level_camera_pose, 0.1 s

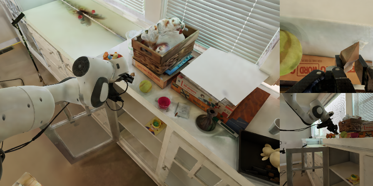R -52 642 632, 41 70 58, -82 1 57, 22. Camera 1081, 0 77 63, 100 0 0
R487660408541570558418501557022

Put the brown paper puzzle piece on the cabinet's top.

R491665409544570557421500561000
